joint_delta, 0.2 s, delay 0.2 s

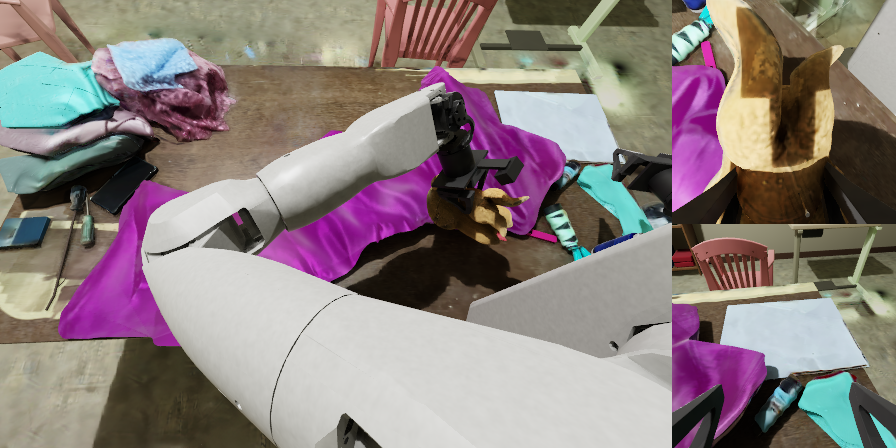R joints 30 -7 -20 131 -17 -35 -3, 430 -401 217, 91 -20 -37, -22 -98 1, 89. L joints 43 44 -66 -114 7 17 77, 351 -4 198, -41 -50 -76, -76 65 -2, 49. Camera 72 324 752, 40 -8 -91, -8 -100 5

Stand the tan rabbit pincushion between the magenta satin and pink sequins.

R501502503500502501497500 L457615573531565502430495
